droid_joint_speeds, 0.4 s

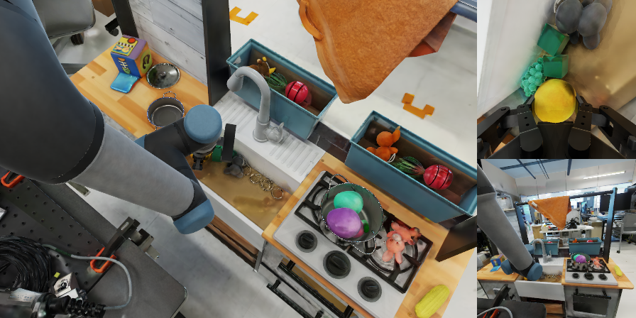R joints -201 -26 99 -165 -71 36, 640 -14 -58, 14 30 -94, -81 -51 -29, 51. Camera 358 -390 772, 35 29 -89, 64 -77 0

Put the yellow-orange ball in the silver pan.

[-0.01, -0.07, 0.04, 0.03, 0.00, -0.01, 0.87]
